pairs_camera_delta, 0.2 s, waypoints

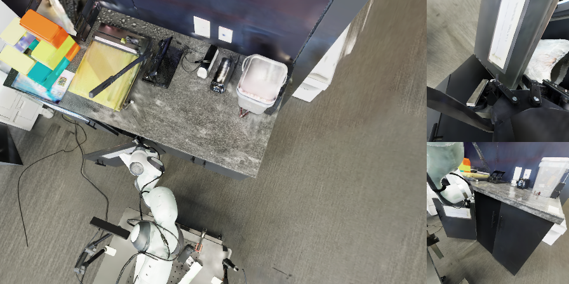R -409 7 1670, -14 -35 93, -50 -78 -37, 65. Camera 1833, 0 -18 -98

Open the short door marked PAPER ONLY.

position x=-10 y=+25 z=+3 rotation rx=-2.0 ry=-2.2 rz=-6.7 grip=-1
